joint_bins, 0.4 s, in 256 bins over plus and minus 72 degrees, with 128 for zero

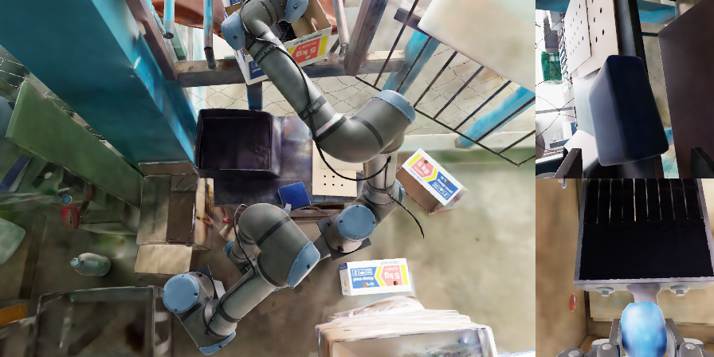R joints -69 -111 -51 -102 89 111, 658 -203 1051, 10 0 -99, -99 1 -10, 37. L joints -162 -139 -146 73 123 71, 152 -128 642, 71 -52 -47, -38 28 -88, 87. Camera -101 50 2031, 28 -11 -95, -36 -93 0

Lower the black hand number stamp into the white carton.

129 129 122 133 128 129 0 128 128 128 128 128 128 255
